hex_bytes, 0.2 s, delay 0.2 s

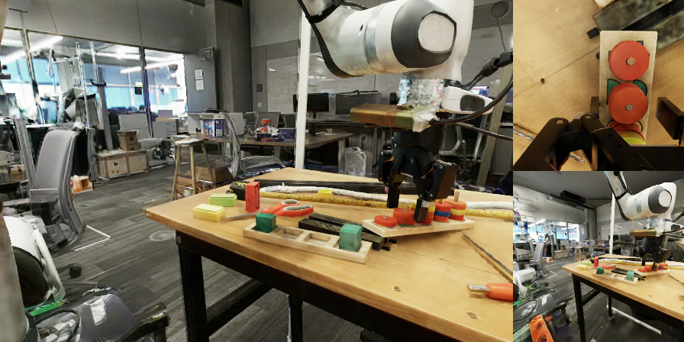R 256 184 506, -9 100 0, -34 -3 94, 52. Camera 233, -1 21 98, 100 3 0

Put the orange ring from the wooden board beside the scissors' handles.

7FC8017FB800800800581
